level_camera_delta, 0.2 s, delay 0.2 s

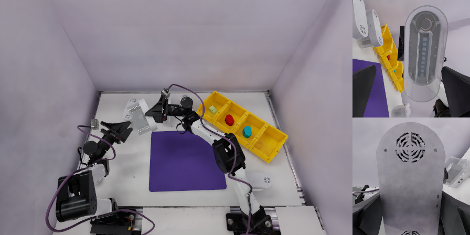R -140 739 493, -99 -11 1, -10 96 26, 70. L -233 764 450, 52 -11 85, 13 -97 -20, 93. Camera 989, -1 84 55, 100 1 0

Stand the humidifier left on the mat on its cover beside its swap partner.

R499513508499502502460 L500488502506498500501
